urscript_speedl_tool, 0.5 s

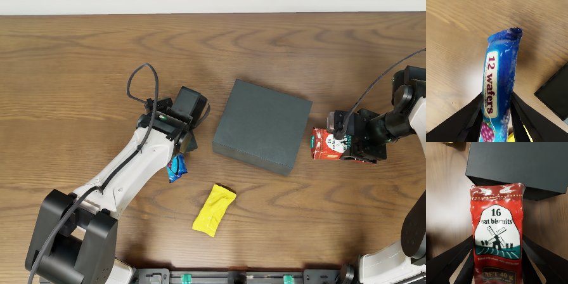R 281 790 270, -41 91 1, 13 4 99, 54. L -123 810 287, -18 94 29, 93 6 37, 37. Camera 899, -2 94 34, 100 2 0

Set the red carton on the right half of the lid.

speedl(in_tool([0.000, 0.001, 0.000, 0.00, -0.01, 0.01]), a=5) # right
rq_move(122) # right
speedl(in_tool([0.007, 0.008, -0.008, -0.01, 0.02, -0.01]), a=5) # left
rq_move(171) # left
